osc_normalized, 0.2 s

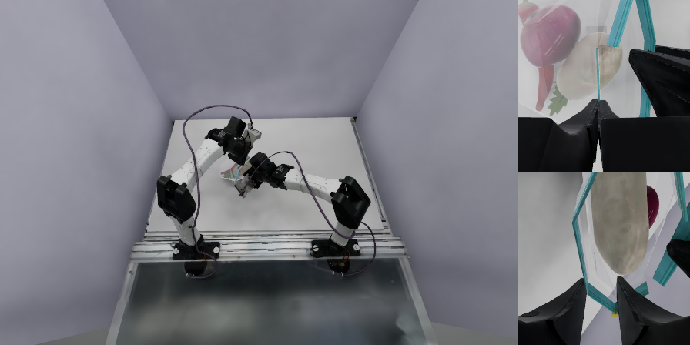R 336 38 146, 49 48 -73, 49 54 69, 28. L 348 94 183, 32 -33 -89, -65 -76 4, 1. Camera -152 13 951, 50 1 -87, -1 -100 -2

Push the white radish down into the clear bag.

[0.011, 0.012, -0.023, 0.000, 0.000, 0.000, 0.33, -0.002, 0.000, 0.001, 0.000, 0.000, 0.000, 1.00]
